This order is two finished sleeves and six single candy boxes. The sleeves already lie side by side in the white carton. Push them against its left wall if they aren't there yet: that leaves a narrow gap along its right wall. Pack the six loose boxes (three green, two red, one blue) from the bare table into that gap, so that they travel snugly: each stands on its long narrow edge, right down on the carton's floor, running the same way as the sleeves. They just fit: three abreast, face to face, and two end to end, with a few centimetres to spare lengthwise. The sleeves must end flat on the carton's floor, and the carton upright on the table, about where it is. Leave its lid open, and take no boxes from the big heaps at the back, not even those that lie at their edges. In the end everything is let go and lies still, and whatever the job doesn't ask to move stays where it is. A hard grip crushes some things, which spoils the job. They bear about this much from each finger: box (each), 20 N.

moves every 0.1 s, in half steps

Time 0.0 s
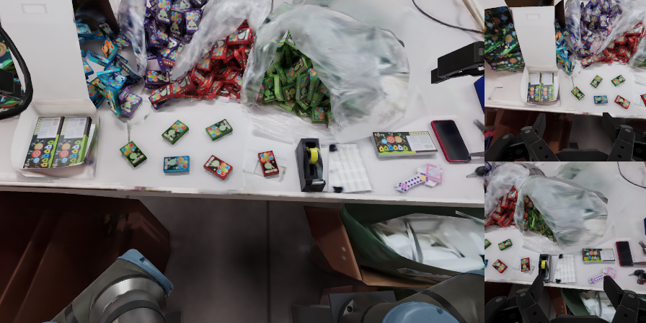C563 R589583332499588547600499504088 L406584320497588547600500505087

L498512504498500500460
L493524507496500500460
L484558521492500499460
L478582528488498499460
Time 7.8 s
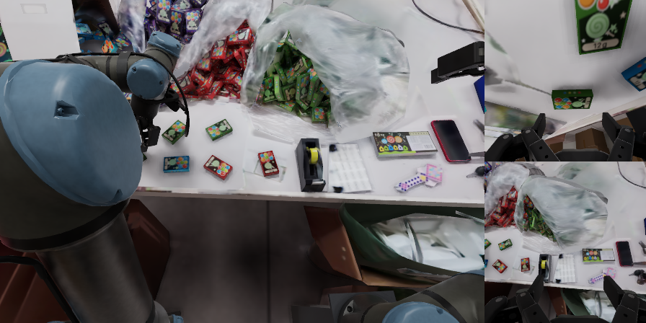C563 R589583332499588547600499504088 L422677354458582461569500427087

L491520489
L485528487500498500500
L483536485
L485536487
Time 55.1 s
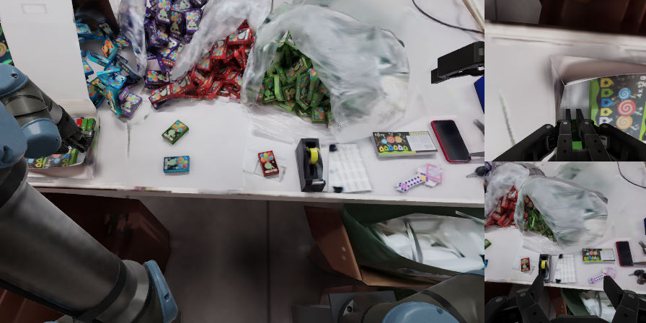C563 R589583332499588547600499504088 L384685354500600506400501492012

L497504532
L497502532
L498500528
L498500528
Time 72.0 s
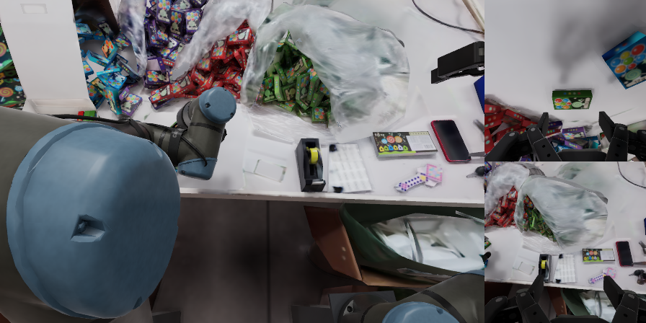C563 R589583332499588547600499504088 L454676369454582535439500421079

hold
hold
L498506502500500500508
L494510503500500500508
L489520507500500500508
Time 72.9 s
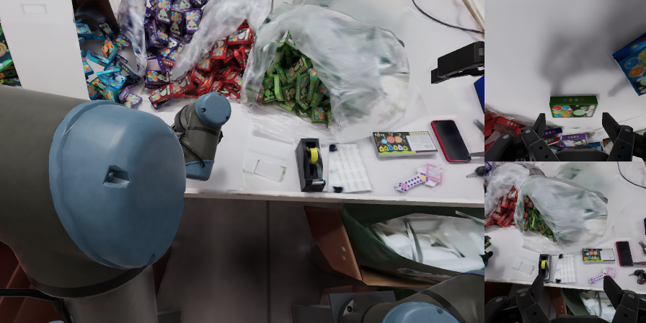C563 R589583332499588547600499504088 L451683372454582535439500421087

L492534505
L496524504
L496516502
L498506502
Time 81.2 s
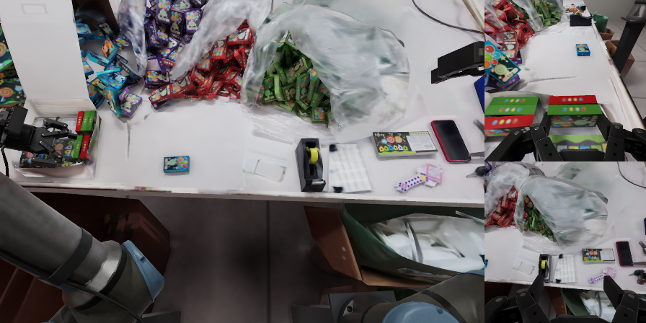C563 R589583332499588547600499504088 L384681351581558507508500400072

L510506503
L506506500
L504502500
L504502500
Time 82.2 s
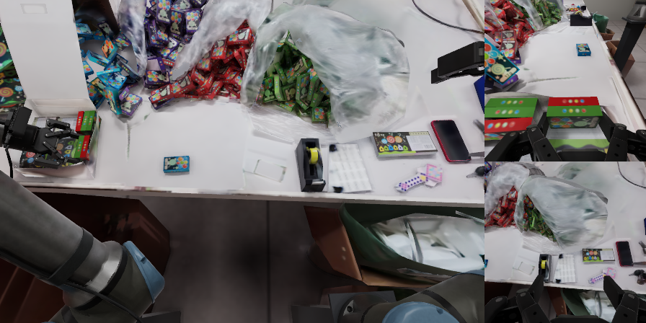C563 R589583332499588547600499504088 L385682351582558506508499400078

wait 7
L498496500
L498494500
L490482499500502500500
L484472499502504502500
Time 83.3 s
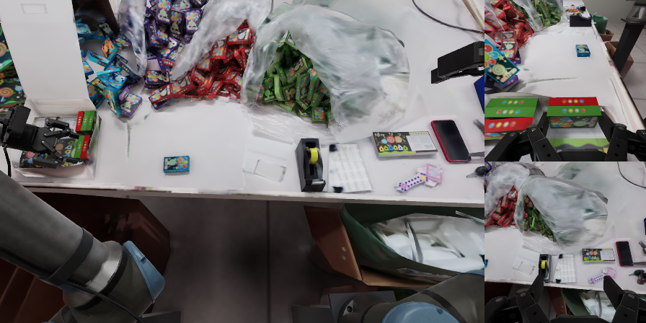C563 R589583332499588547600499504088 L385681351582557506508499400078

L482454495501514514500
L491446491500522524500
L519446488503540542500
L543452486506550551500
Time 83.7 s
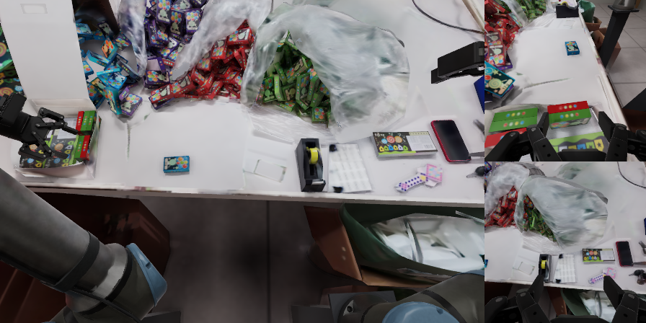C563 R589583332499588547600499504088 L385672349570571493491499400078

L580468483513564563500
L596480482519568566500
L612492479529572567500
L614494481535570563500
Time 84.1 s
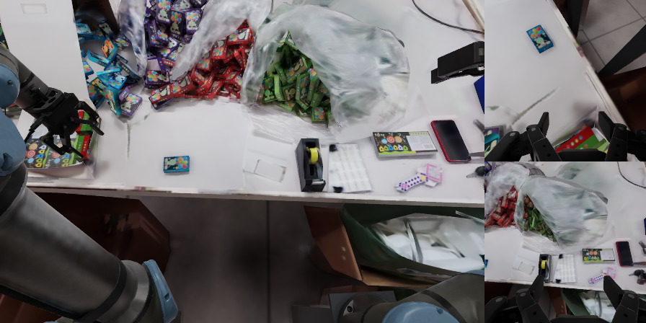C563 R589583332499588547600499504088 L402669346530594482450500413078

L616498479543570558500
L616500481548572554500
L616500479554572547500
L618500482559572541500
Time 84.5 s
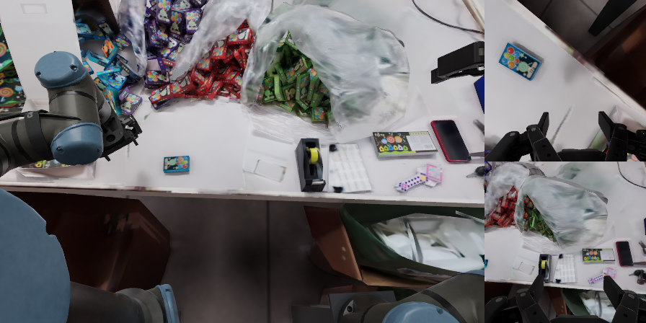C563 R589583332499588547600499504088 L423669343495600508418500443078

L618502482564570531500
L618504484564568527500
L610512483555558519500
L606520483545548512500
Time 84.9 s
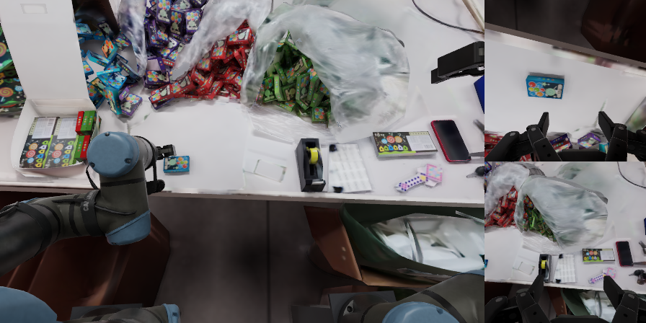C563 R589583332499588547600499504088 L443670340490588547402500480078

L584530485528530504500
L567532487518520501500
L539526493508508501500
L525520494
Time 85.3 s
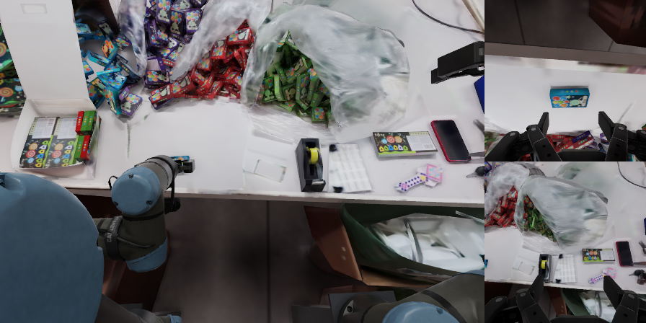C563 R589583332499588547600499504088 L454675338496582557400500492078

L510510497
L506504497
hold
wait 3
L500504502500500500509
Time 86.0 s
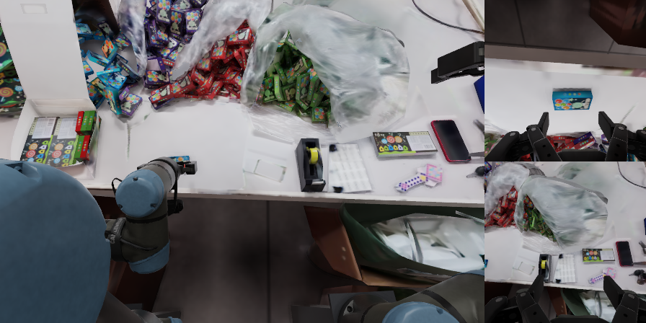C563 R589583332499588547600499504088 L455676338495582558400500492079

L500508506498500500509
L499520512498500500508
L497528518
L496536520
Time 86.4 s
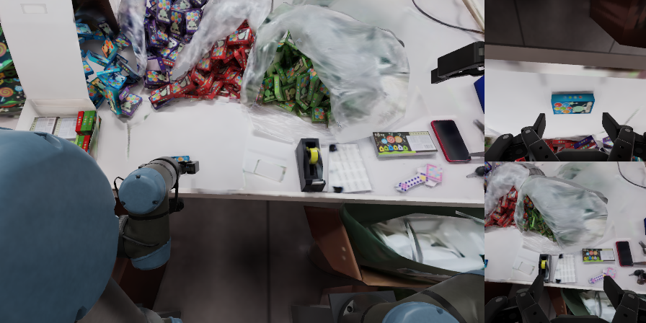C563 R589583332499588547600499504088 L455680340495582557400500492087

L496536520
L499534514
L499532510
L500522506
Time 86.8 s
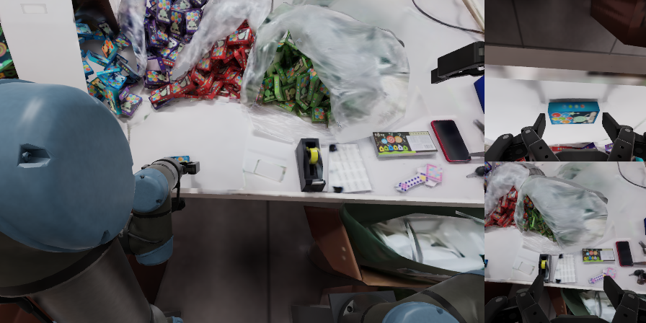C563 R589583332499588547600499504088 L455685342495582557400500492087

L500514506
L500506504
hold
hold
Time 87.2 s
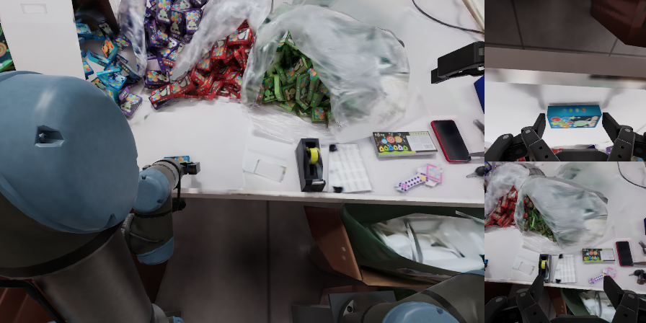C563 R589583332499588547600499504088 L455687342495582557400500492087

hold
hold
L500500500500500500487
L500500500500498500487
L500500500500498500488
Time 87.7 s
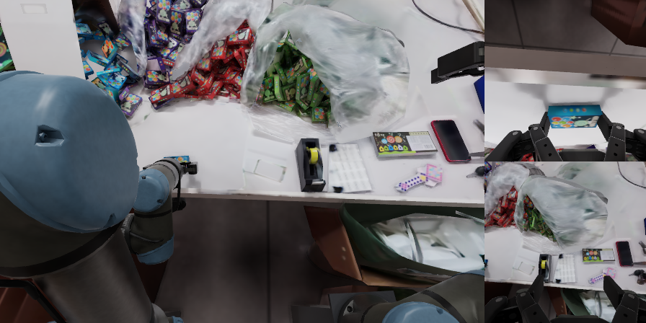C563 R589583332499588547600499504088 L455687342495582557400500492074

hold
hold
hold
L500500500500500500506
L500500500500500500506
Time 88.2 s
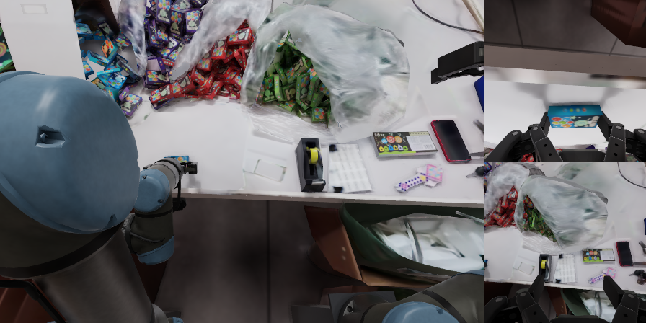C563 R589583332499588547600499504088 L454687343495582557400500491078

L500500500500500500505
hold
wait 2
L500500500500500500494
L500498500500500500494
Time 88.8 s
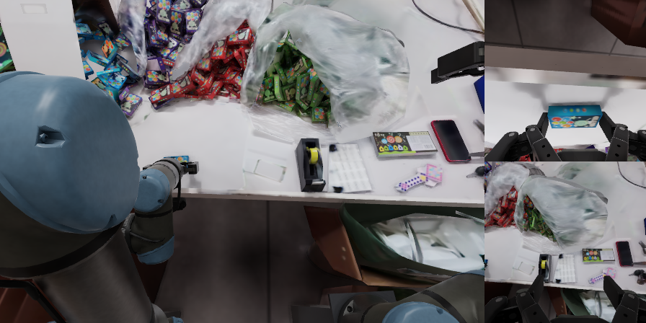C563 R589583332499588547600499504088 L454687342495582557400500491077

L500498500500500500494
hold
hold
hold
L498490498
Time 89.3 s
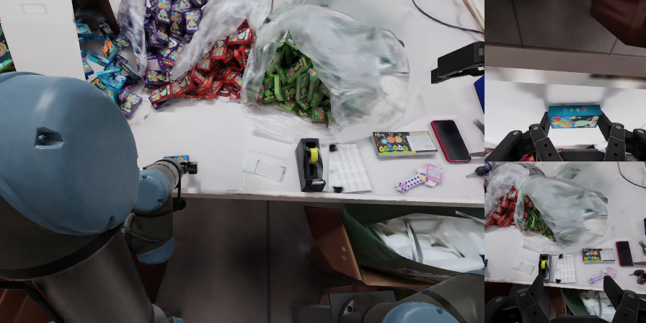C563 R589583332499588547600499504088 L454687342495582557400500491074

L496484498
L480466496494494500500
L466456497486488497500
L430442500470470494500
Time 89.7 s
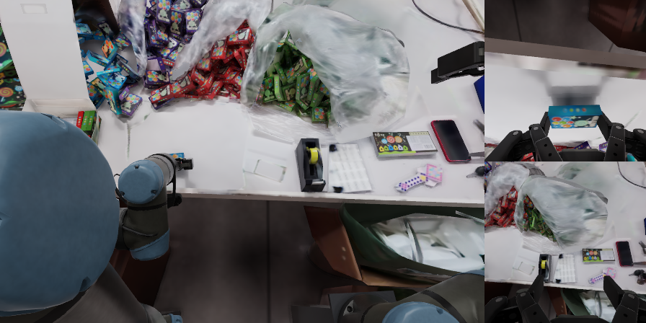C563 R589583332499588547600499504088 L450681342493585552401500486074

L404444502459456491500
L371446507443438481500
L359456508436430475500
L351458512433424462500
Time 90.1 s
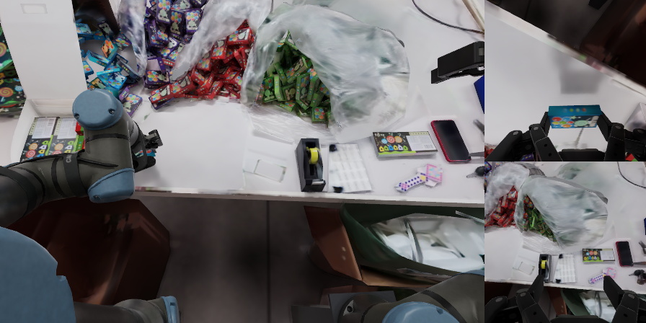C563 R589583332499588547600499504088 L428672343492598516413501451074

L351458512436424455500
L355464510444426447500
L357468512450426444500
L360476513461428439500
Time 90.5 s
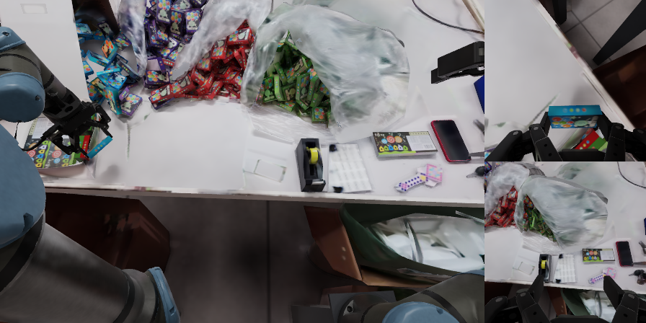C563 R589583332499588547600499504088 L402666345526595484445501416074

L362482515467430437500
L371496511475436438500
L375504512481438440500
L387520511490446447500
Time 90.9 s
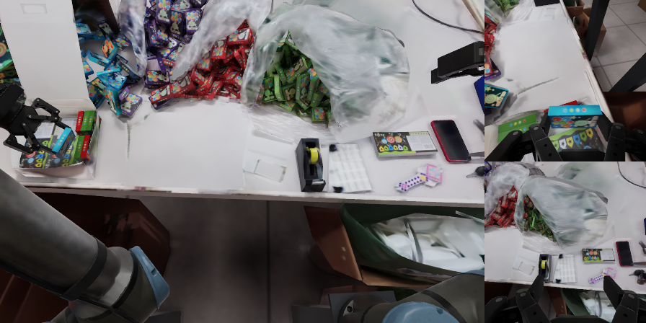C563 R589583332499588547600499504088 L379664347565575490483501401074

L393528511494454453500
L417538509497468466500
L431538508498474474500
L457530505501484484500
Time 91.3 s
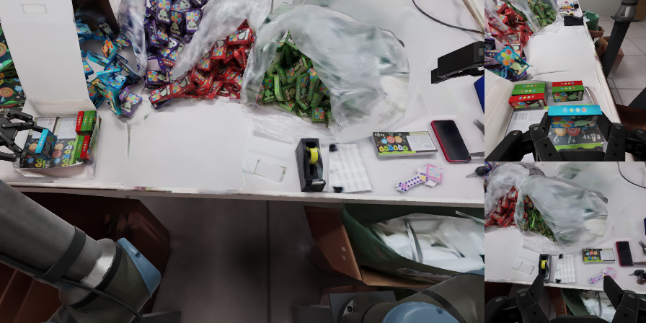C563 R589583332499588547600499504088 L364670349580560504504500400074

L470522504501488490500
L488510501500496496500
L494506500
hold
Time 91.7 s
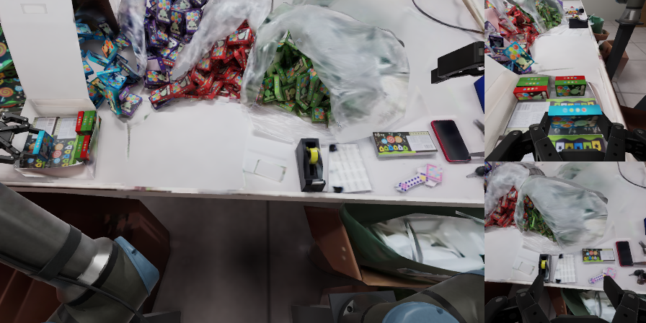C563 R589583332499588547600499504088 L361672349582557507508500400074

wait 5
L512500501
L526500504
L558502507
L579502511
L586504509
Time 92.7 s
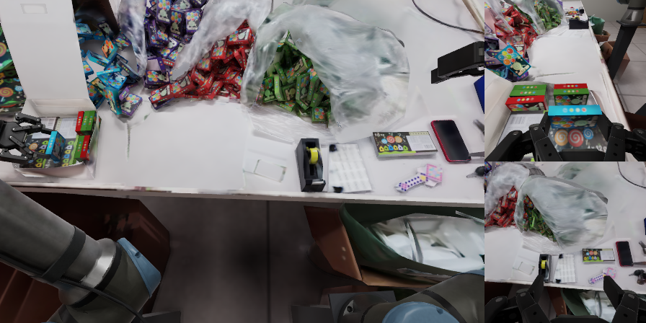C563 R589583332499588547600499504088 L371673350582557506508500400074

L576504508502500498500
L550508506
L532512505
L512520503
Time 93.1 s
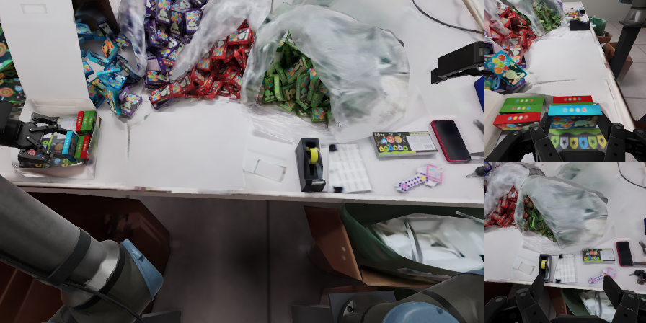C563 R589583332499588547600499504088 L379675351582557507508501400074

L508526501
L502530500
L502528500
L502522500
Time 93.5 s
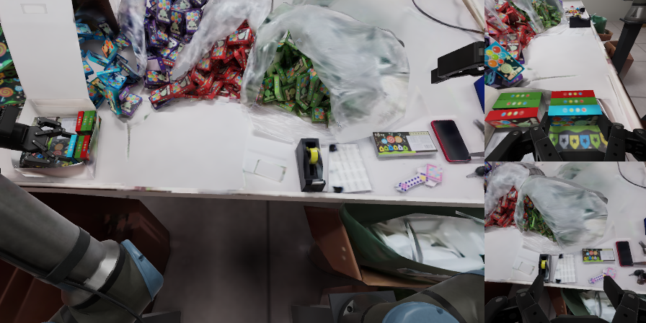C563 R589583332499588547600499504088 L380680351582557507508501400074

L502516500
L502508500
L502504500
hold
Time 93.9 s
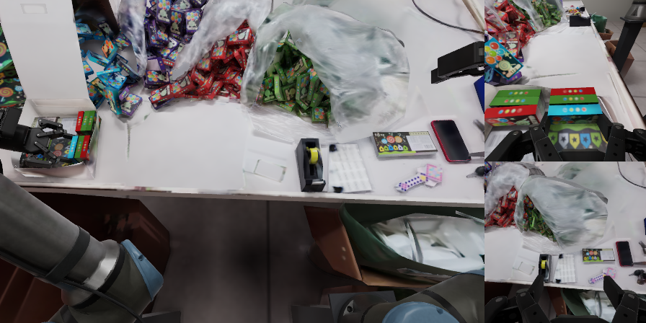C563 R589583332499588547600499504088 L380681351582557507508501400074

hold
L502500500500500500505
L502500500500500500505
L502500500500500500505
hold
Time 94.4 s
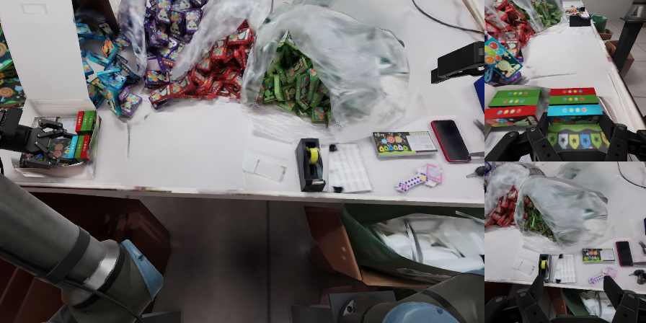C563 R589583332499588547600499504088 L380682351582557507508501400079

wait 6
L496496500
L494492500
L486478501500500504500
L478466500500500506500
L466442501499500518500
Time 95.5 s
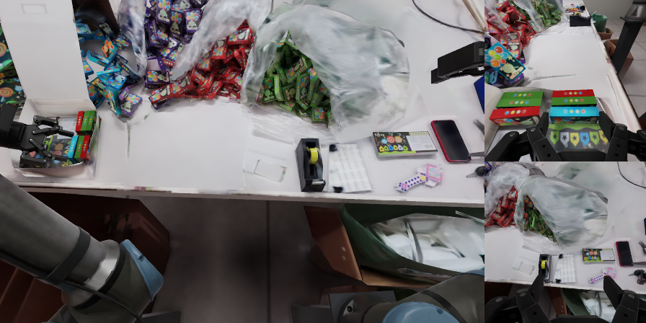C563 R589583332499588547600499504088 L378677351581559507508501400079

L458428503498500528500
L453408506496500546500
L453404510495500556500
L459408511495500558500
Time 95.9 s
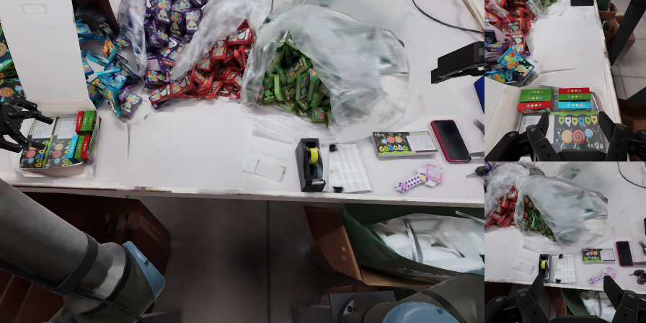C563 R589583332499588547600499504088 L370662353561579505507501400079

L463420509494502552500
L476446504495502536500
L484462503498500524500
L492484501499500510500
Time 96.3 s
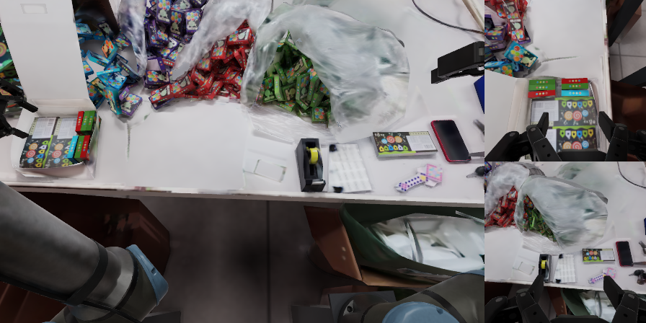C563 R589583332499588547600499504088 L366652354543590503507500400079

L498494502
L498500500
hold
hold
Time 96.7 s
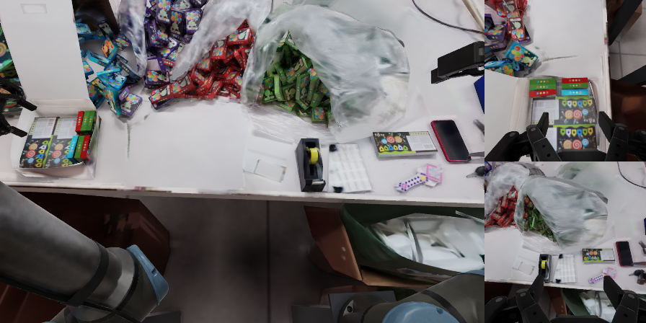C563 R589583332499588547600499504088 L366651354542591503507500400079

hold
hold
hold
hold
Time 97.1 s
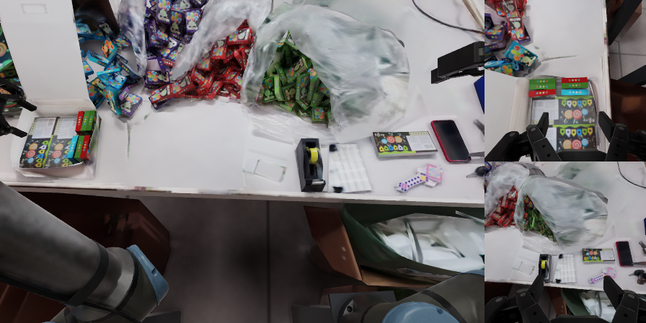C563 R589583332499588547600499504088 L366652354542591503507500400079

hold
hold
hold
hold
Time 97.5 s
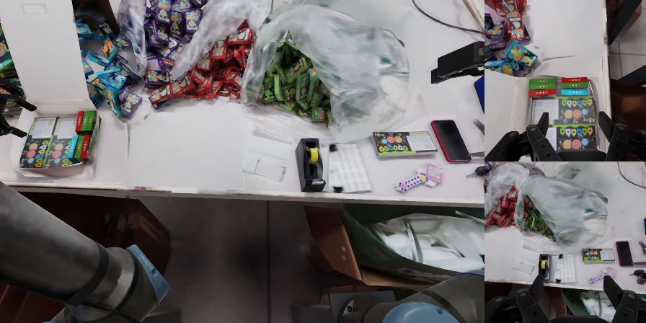C563 R589583332499588547600499504088 L366652354542591503507500400079

hold
hold
hold
hold
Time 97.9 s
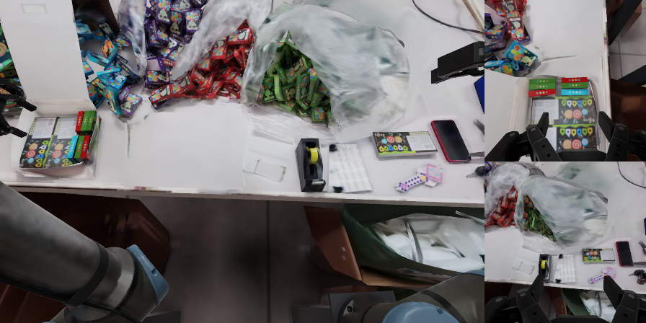C563 R589583332499588547600499504088 L366652354542591503507500400079

done
